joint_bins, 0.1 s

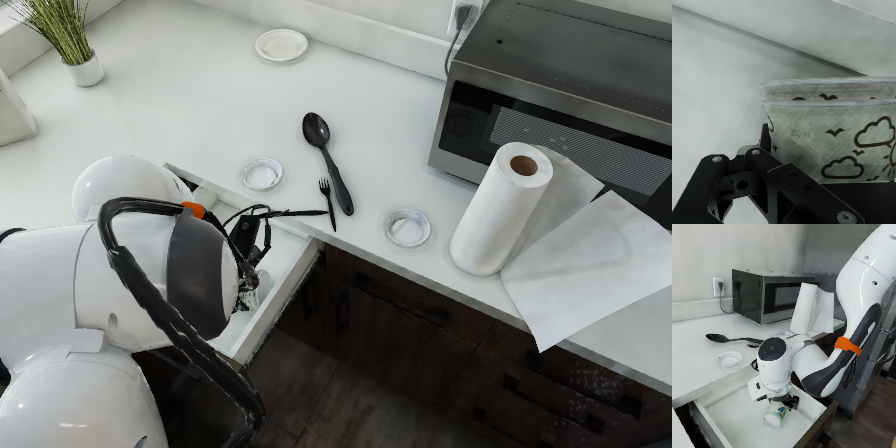R joints 33 33 6 -119 -42 139 -41, 451 291 -123, 16 -35 -92, -91 -41 0, 79. Camera 149 -121 799, 50 31 -81, 53 -85 0

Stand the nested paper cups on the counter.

132 126 128 130 127 119 130 227
